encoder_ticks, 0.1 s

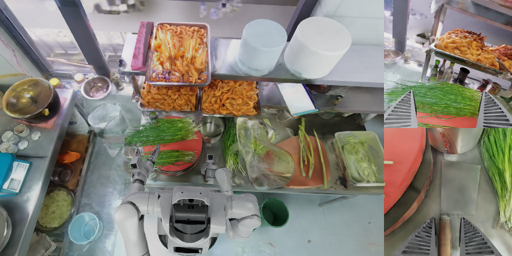R joints -90 -4 -14 -125 55 -75 -61, 355 -118 73, 39 -1 -92, -1 -100 1, 45. L joints 141 -16 -10 -167 -17 32 -12, 355 251 371, 93 -3 -38, 9 -95 30, 119. Camera -145 6 1602, 46 0 -89, 4 -100 2
1022,1999,1894,620,2677,1199,1357,45,3650,1862,1929,147,1855,2411,1912,119

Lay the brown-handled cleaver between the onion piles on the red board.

1016,2031,1899,624,2637,1184,1379,45,3650,1862,1929,147,1855,2411,1912,119
